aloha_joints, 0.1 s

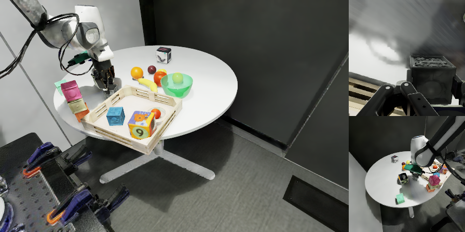R joints 25 38 4 -111 -2 148 87, 537 292 40, -2 0 -100, 84 55 -1, 48. Camera 207 -418 487, 56 51 -66, 66 -75 -2
[0.430, 0.672, 0.074, -1.944, -0.029, 2.582, 1.511, 0.57]

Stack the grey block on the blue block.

[0.434, 0.687, 0.070, -1.936, -0.033, 2.602, 1.515, 0.09]
